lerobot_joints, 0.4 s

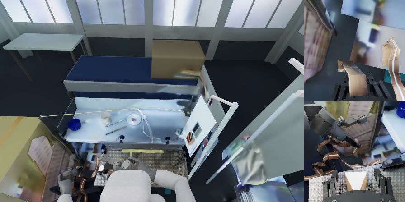R joints 40 3 -75 -86 35 34 6, 326 289 52, 17 85 -49, 98 -20 0, 72. L joints 2 34 -9 -60 -30 33 -9, 400 558 -199, 54 16 -82, 28 -96 0, 34. Camera -57 -58 1140, 69 -1 -72, 1 -100 2
{"right_j1.pos": 39.8, "right_j2.pos": 2.9, "right_j3.pos": -75.3, "right_j4.pos": -85.5, "right_j5.pos": 35.4, "right_j6.pos": 33.6, "right_j7.pos": 5.9, "right_grip.pos": 99, "left_j1.pos": 2.2, "left_j2.pos": 34.4, "left_j3.pos": -8.8, "left_j4.pos": -59.8, "left_j5.pos": -30.1, "left_j6.pos": 33.3, "left_j7.pos": -8.9, "left_grip.pos": 48}

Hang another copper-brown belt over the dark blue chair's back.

{"right_j1.pos": 39.0, "right_j2.pos": -1.2, "right_j3.pos": -77.1, "right_j4.pos": -77.3, "right_j5.pos": 34.1, "right_j6.pos": 29.4, "right_j7.pos": 6.4, "right_grip.pos": 99, "left_j1.pos": 7.0, "left_j2.pos": 35.1, "left_j3.pos": -11.8, "left_j4.pos": -67.0, "left_j5.pos": -31.5, "left_j6.pos": 36.2, "left_j7.pos": -8.6, "left_grip.pos": 100}
